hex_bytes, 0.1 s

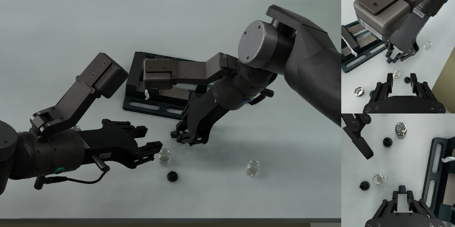R 51 709 382, -42 91 -1, -1 0 100, 17. L -9 631 327, 71 58 41, 61 -20 -77, 32. Camera 735, 4 86 51, 100 -4 0

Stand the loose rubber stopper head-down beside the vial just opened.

80C7DE7CA80083D813D3185483083577786D765903
